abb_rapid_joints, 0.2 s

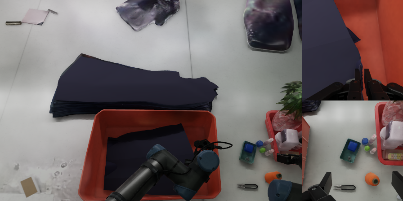R joints -100 -70 -113 -63 96 -13, 420 -488 344, 41 3 -91, 6 -100 0, 88. L joints -128 -105 -102 -55 94 -30, 400 -151 153, 16 -4 -99, -15 -99 1, 9. Camera 146 52 1277, 47 3 -88, 6 -100 0
T_ROB_R: MoveAbsJ [-100.0,-70.2,-112.6,-63.3,95.9,-12.7], vmax, fine, tool0;
T_ROB_R: g_MoveTo 87.6;
T_ROB_L: MoveAbsJ [-127.8,-104.8,-102.0,-54.8,94.1,-29.5], vmax, fine, tool0;
T_ROB_L: g_MoveTo 9.0;

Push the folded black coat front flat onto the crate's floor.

T_ROB_R: g_MoveTo 87.2;
T_ROB_L: MoveAbsJ [-127.9,-106.3,-102.5,-53.2,93.7,-29.7], vmax, fine, tool0;
T_ROB_L: g_MoveTo 0.1;
